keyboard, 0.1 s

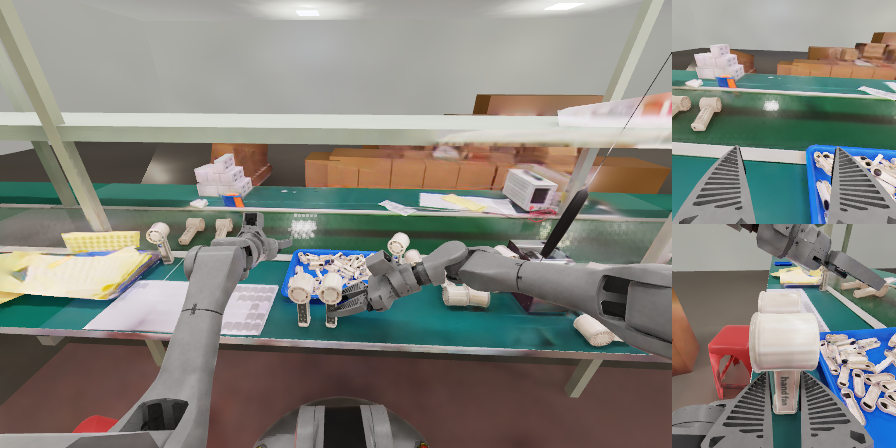R -8 540 550, -86 51 9, 10 -1 100, 39. L -210 460 749, 1 44 90, 100 -2 0, 119. Base. Camera 605, 0 46 89, 100 0 0

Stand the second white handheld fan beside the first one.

R> x11 L> x1
